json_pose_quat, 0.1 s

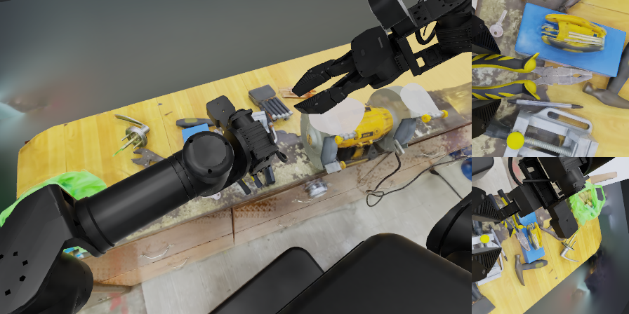R 369 -253 272, 39 57 -72, 82 -57 -1, 36. L 384 -119 68, 12 -1 -99, -6 -100 0, 59. Camera 167 49 701, 36 -25 -90, -57 -82 0
{"right": {"position": [0.369, -0.253, 0.272], "rotation": [0.176, -0.823, -0.428, -0.329], "gripper": 0.036}, "left": {"position": [0.384, -0.119, 0.068], "rotation": [0.002, 0.998, -0.029, 0.063], "gripper": 0.059}}

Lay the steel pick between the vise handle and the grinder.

{"right": {"position": [0.372, -0.244, 0.269], "rotation": [0.178, -0.812, -0.427, -0.356], "gripper": 0.034}, "left": {"position": [0.383, -0.110, 0.073], "rotation": [0.010, 0.996, -0.050, 0.074], "gripper": 0.038}}
